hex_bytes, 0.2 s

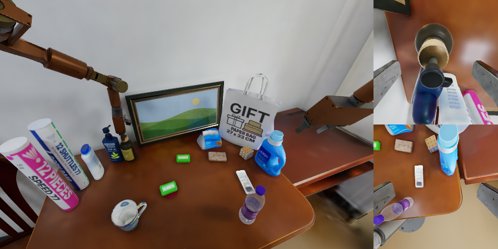R 446 354 427, -16 94 31, 98 13 13, 84. L -339 523 606, -8 100 -4, 38 -1 -92, 71. Base. Camera 716, 0 61 79, 100 0 0

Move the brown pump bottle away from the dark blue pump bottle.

8008008008008008000128078008398008008002A6800800800
